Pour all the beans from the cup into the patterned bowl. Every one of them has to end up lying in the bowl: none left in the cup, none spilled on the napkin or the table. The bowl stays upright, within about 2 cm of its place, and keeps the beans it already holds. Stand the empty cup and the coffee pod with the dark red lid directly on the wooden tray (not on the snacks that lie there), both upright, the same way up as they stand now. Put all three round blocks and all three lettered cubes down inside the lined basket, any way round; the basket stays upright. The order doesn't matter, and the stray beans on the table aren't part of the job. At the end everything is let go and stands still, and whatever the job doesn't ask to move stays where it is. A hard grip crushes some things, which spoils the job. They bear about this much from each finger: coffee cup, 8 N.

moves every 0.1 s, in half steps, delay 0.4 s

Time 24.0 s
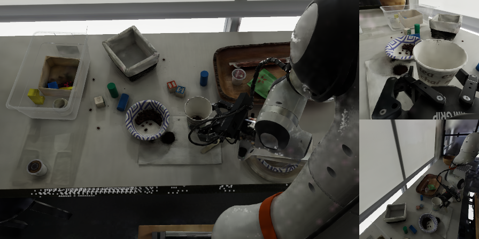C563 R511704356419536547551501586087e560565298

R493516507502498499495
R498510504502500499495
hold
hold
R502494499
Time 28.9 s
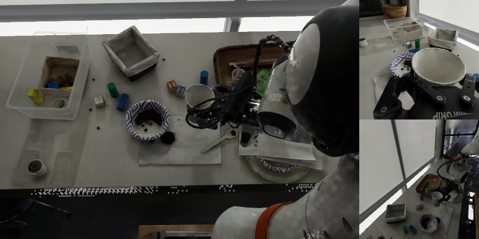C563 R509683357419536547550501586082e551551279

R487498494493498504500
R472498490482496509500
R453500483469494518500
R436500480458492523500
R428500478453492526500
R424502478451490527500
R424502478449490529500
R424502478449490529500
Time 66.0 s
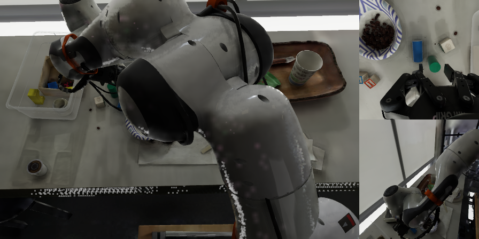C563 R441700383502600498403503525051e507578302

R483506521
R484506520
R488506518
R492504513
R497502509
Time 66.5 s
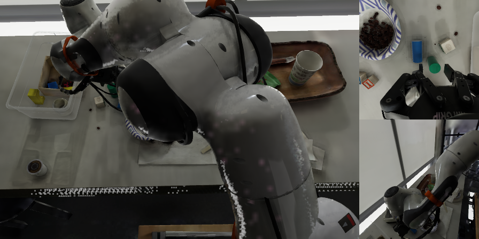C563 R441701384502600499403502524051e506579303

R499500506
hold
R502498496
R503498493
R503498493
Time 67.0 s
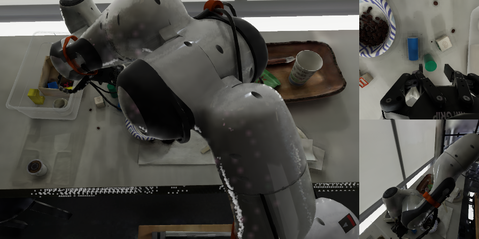C563 R439702386500600500403500523051e506581304

R504498495
R504498495
R504498495
R504498495
R504498495
R504498495
R504498495
R504498495
R502498496
R503498498
R503496498
R502508506
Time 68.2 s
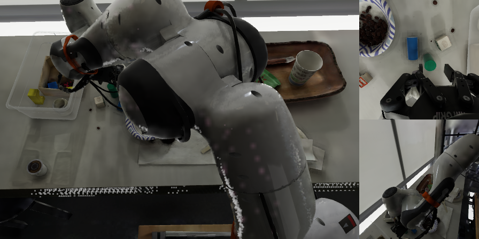C563 R439702386500600500403500523051e506582305

R500518514
R500530514
R498544516
R498554516
R497560517
R493548522
R490534525
R489520527505500504500
R489512527505500504500
R489510527505500504460
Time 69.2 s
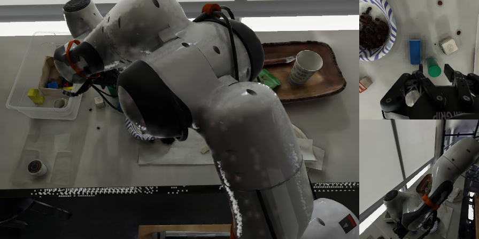C563 R440708385502600498403502523051e505583306

R491512523504500502460
R494512516504500502460
R496510508501500502461
R497504502500500500470
R501504497500500500472
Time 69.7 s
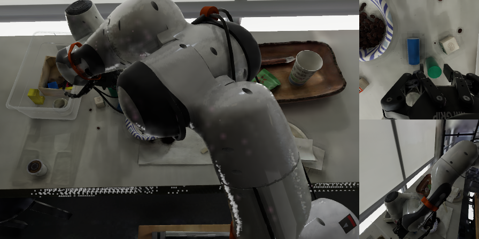C563 R440710386501600499403501523044e505585307

R501504494500500500472
R501504494499500498472
R501504494
R501504494
R501504494
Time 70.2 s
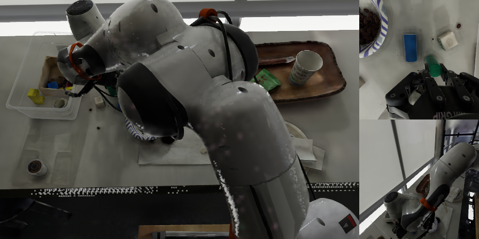C563 R439711389500600500403500523029e505586307

R501504494
R504472492
R505440489
R508400504501508502490
R510360522503516505490
R516350547505530508490
R518360564505542511490
R520384573504550514490
R517406580505554516490
R513418582505556518490
R508422585505556518490
R504424590506556520490
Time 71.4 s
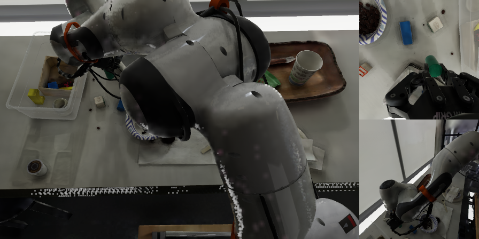C563 R440691400496600508407493537029e507581305

R502428594508556519490
R499462589505552518490
R497494583505546518490
R495540558503534515490
R492570539500524512490
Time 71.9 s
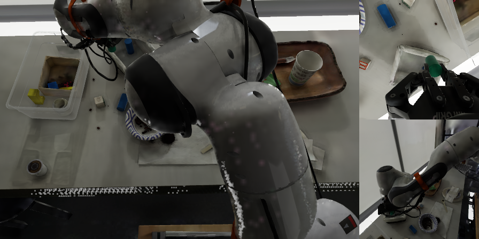C563 R443677417491598518424481563029e508582307

R489560524499516510490
R490562514498510508490
R491562511498508508490
R491542508498508508490
R493546507498508508490
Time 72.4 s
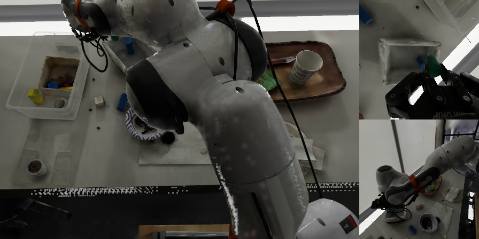C563 R444683427490597523437476574029e507589310

R493544507498508508490
R494544506500508507490
R496528508500508507490
R496522508499508506490
R496516508497508507490
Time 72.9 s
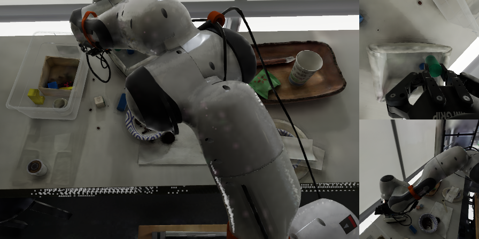C563 R443697427490597523438476575029e505597313

R494512506497506507490
R494510506498506508490
R494508506500506507490
R494506506498506508490
R494506506497506507490
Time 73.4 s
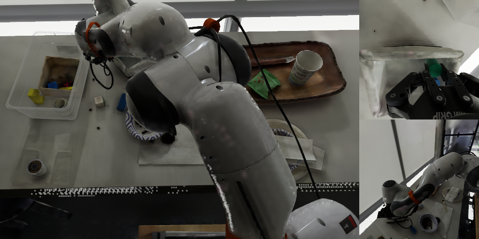C563 R444704428490597523438476575029e504601314

R494506506497506507490
R496506505497506507490
R497506502497506507514
R498506501497506507510
R498506501497506507510
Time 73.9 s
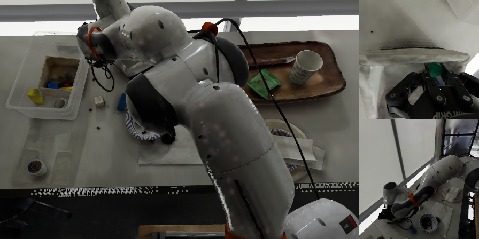C563 R443708428489597524438475575029e504603315

R498502501497506507500
R498494504497506507500
R498488504499506506500
R499488503
R500492500
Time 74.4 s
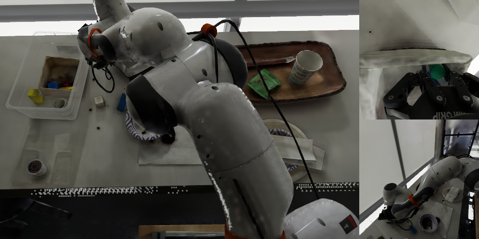C563 R443710428489597524439475575039e504604315

R501496497
R499496496
R499498496
R499498496
R499498496
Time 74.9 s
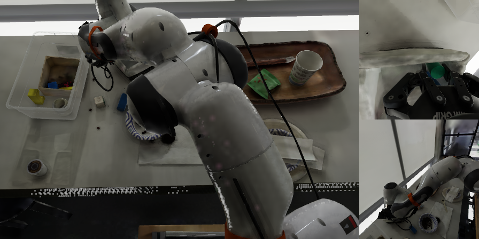C563 R443709429487596524441473576039e504604316

R499498496
R499498496
R499498496
R499498496
R499498496
R501498494
R502498496
R502500496
R504500495
R504500495
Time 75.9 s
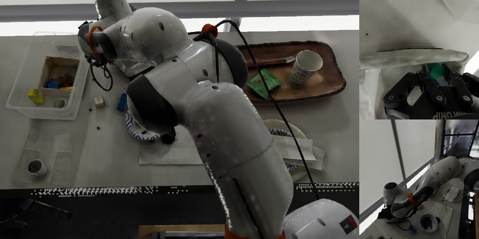C563 R443709429487596524441473577039e504604316

R503500498
hold
hold
hold
hold
R500470500
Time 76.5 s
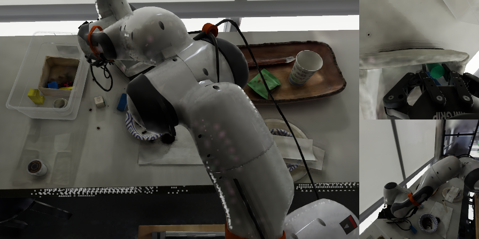C563 R443708428487596523441474577039e504603315

R500438500
R512408490501486497512
R525390476498474494512
R542418463497458492510
R556452454496448491500
R564484451498444489500
R566504452500442488500
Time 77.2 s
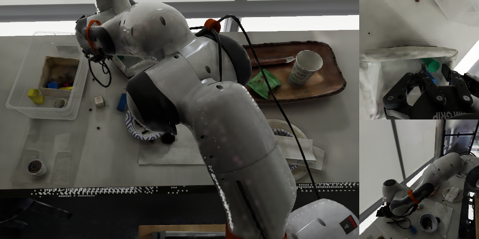C563 R443701429486596524440472575045e505600314

R563508454500440488500
R559504459502440489500
R557500463503440491500
R557498467504440492500
R558498469504440492500
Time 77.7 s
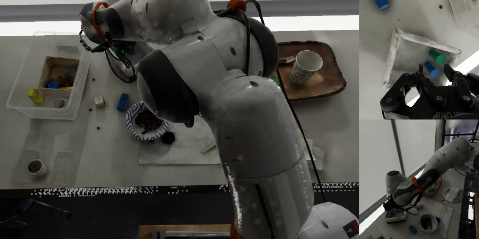C563 R452693421485597517417478552051e513586311

R560498470506440491500
R561498472506440491500
R559496473506440491500
R559496473506440494500
R559496473506440494500
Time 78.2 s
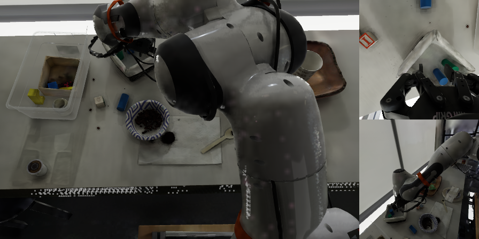C563 R462694413485598510403483520051e520579310

R560496475504440492500
R561494476506440491500
R561494476506440491500
R560494475504442492500
R561494476504442492500
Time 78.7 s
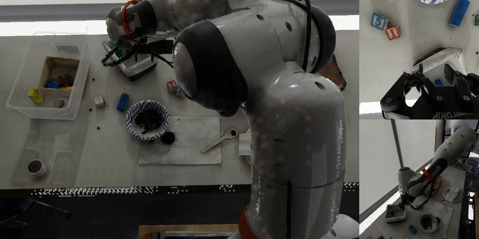C563 R471695405486599505402487484051e526574308

R561492476504442492500
R562492478503440491500
R562492478503440491500
R562490478503440491500
R561490479503442491500
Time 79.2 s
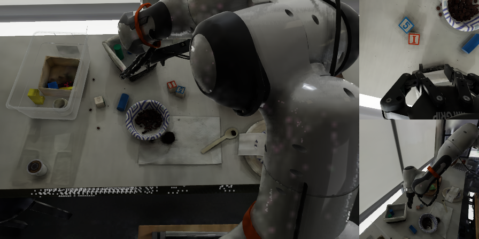C563 R480696399489599502412491454051e531570305

R561490479503442491500
R561488479504442492500
R562496481504442492500
R563504483504442492500
R547522495506456494500
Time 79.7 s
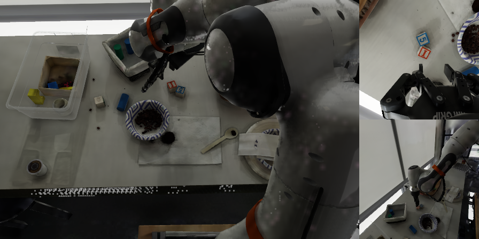C563 R491697391495600499436496423051e535566302

R529532507506470498500
R513536520507480500500
R506534527508486502500
R504534536508490502500
R504532538507494503500
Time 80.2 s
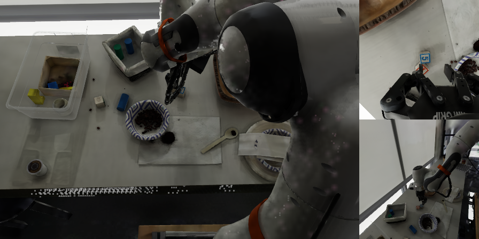C563 R500700384500600497460497408051e538563299

R506528542507494503500
R505526544507494503500
R505526544508494502500
R505526544508494502500
R504522546508496502500
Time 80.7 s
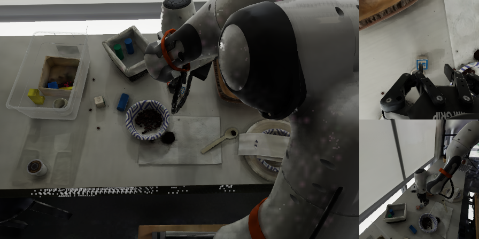C563 R501705381501600496466497406051e539564300

R503516544508496502500
R503512544508498502500
R503508544508498502500
R503506544508498502500
R503506544508498502500
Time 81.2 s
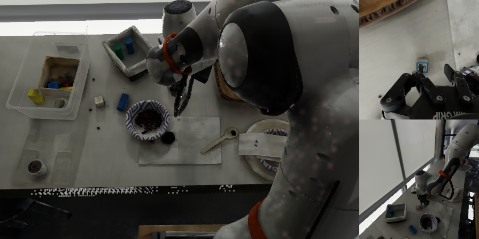C563 R502708380501600496468497405051e539566302

R502506539506498501500
R498506530
R496506519
R495504511
R495500503
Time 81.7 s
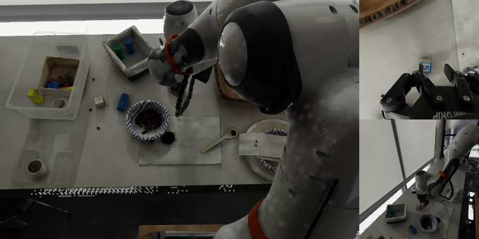C563 R502709383501600499468499405051e539567303

hold
R502496496
R504496495
R504496495
R504496495
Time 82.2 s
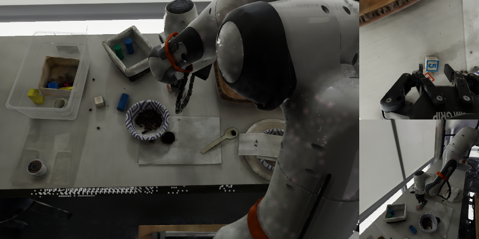C563 R502710387500600500469500405051e539569305

R504496495
R504496495
R504496495
R503496493
R501496494
R501496494
R501496494
R501496494
R501496494
R502496496
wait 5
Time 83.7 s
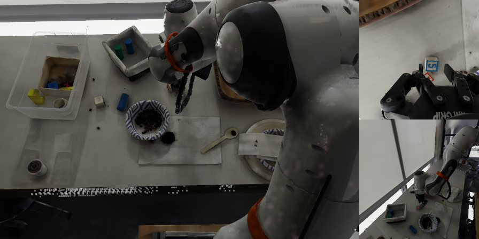C563 R502709386500600500469500405051e539568305

R494518506501504502500
R492534510501506502500
R491550508501506502500
R491566508501506502500
R489560512
R488546518
R488532522
R488520525
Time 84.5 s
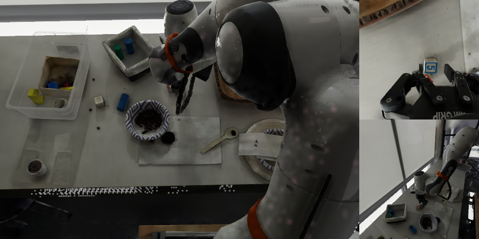C563 R502711385501600499468499405051e539569305

R488516525506502501460
R489516524506502501460
R490516518503502501460
R494516513503502501461
R496510508500502500470
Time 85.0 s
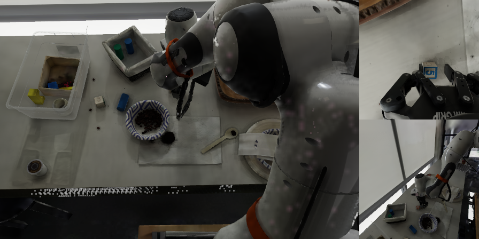C563 R502716384500600498467498406048e538571307

R498510504500500500471
R498510501500500500471
R500510500
R501510497
R501510497
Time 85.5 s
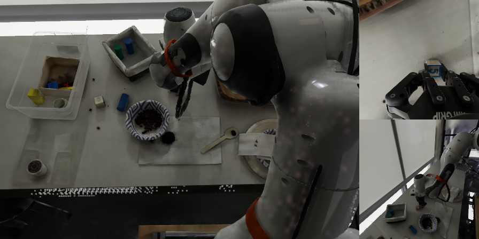C563 R501716387500600500466500406029e538572308

R501510497
R501480494
R502450492
R483412504498508501490
R467376515498514501490
R447376525498524501490
R433392530497528502490
R426418530495530503490
R422440530493532504490
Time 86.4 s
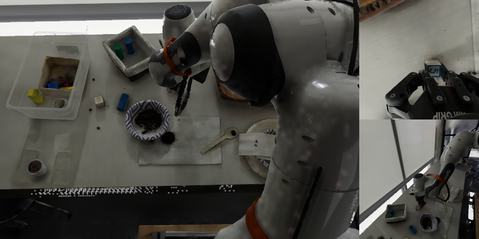C563 R500711390500600502464502407029e537571307

R420454536493532504490
R420464543493534504490
R419470548493534504490
R419472551494534506490
R418472554494534506490
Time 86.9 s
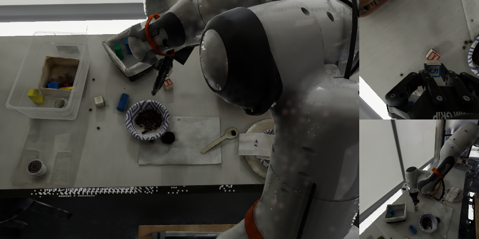C563 R487696398501600504449504414029e532570305

R418478554494534506490
R416484555493534504490
R423492551493532504490
R435524540492526505490
R447552532492522505490
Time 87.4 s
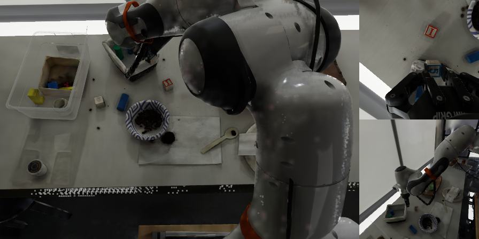C563 R474692407500600506434504425029e526576309

R467548519492514505490
R482558509492510505490
R491552504493506504490
R496548501493504504490
R493530500496502505490
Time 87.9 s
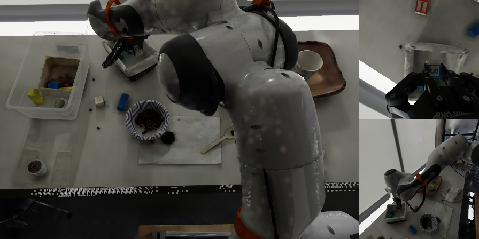C563 R462695416501600506422504437029e519587314

R493524500496502505490
R493518500496502505490
R494516499496502505490
R494516499496502505490
R494514499497502507490
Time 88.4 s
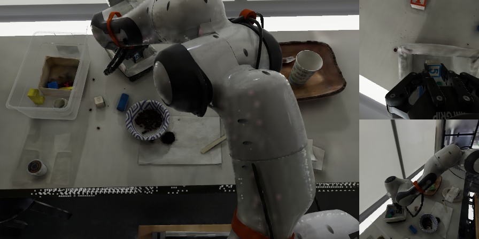C563 R461707417501600504421503439029e516595318

R494512499499502506490
R496510498
R496510498
R497506495
R498500497496502505514
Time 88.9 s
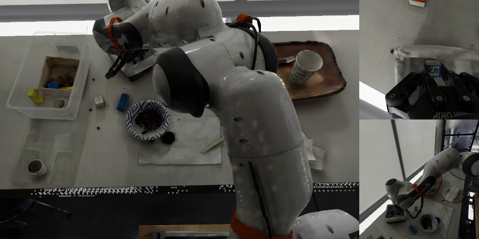C563 R461711417500600504421503439029e516598319

R498494497495502503509
R498494497495502503509
R498494497
R498494494
R498492494
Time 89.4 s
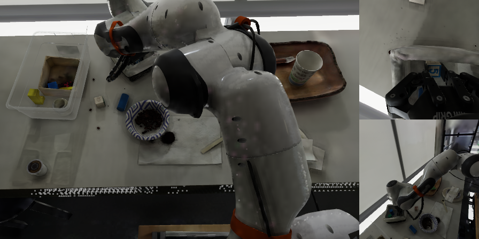C563 R461714417500600505421503439033e516599319

R500492493
R501494494
R501496494
R502498496
hold
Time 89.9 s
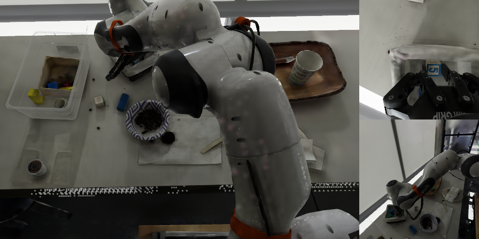C563 R461714417499600504420502440038e516600319

hold
hold
hold
hold
R502466499
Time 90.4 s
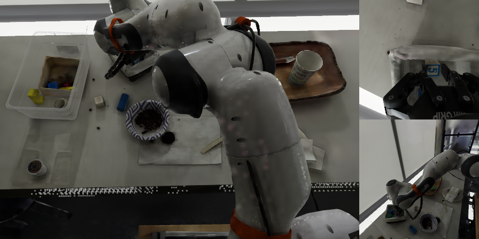C563 R461713417499600502420500440038e516600319

R501434497
R512392490500502500513
R525360479500504500513
R548384456497510499510
R571422437497514499500
R590462422496518498500
R576488431496516498500
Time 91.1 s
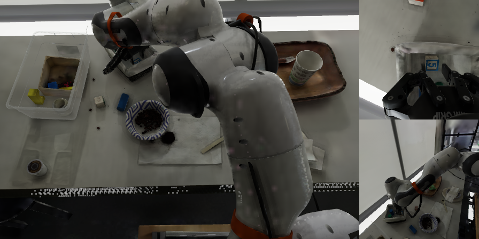C563 R461703418499600503420501440050e517595317

R575502432500518500500
R572506431501518502500
R576508426503520501500
R564504437503518501500
R564508437503518501500
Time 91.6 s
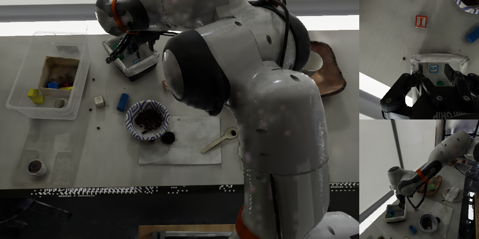C563 R471693411500600500416500445051e522581312

R563514435503518501500
R565520435504520502500
R554516443504516502500
R536524457504512502500
R521528470506508501500
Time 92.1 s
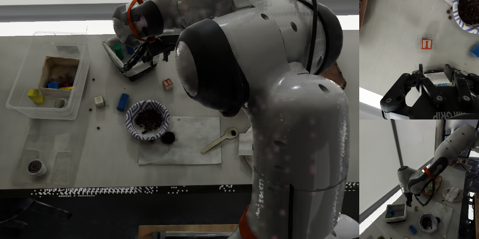C563 R485696401501600498411500454051e527573307

R507532478506508501500
R502532484506506501500
R501530490506504501500
R498528497507504503500
R496528498507504503500
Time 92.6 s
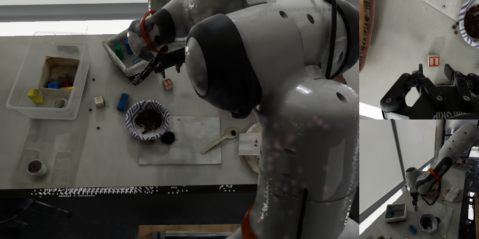C563 R493701394501600497409500459051e529570304

R496528501506504501500
R494528499506504501500
R494526502506502501500
R492522503506502501500
R491516504
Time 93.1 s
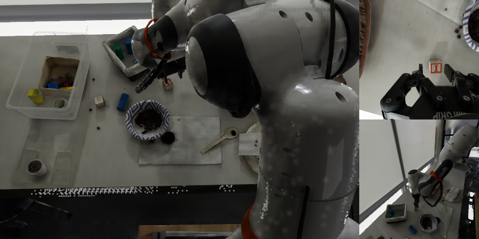C563 R494706392501600498408500461051e529570305

R491510504506502501500
R490508507506502501500
R490506507506502501500
R491506504
R493506500
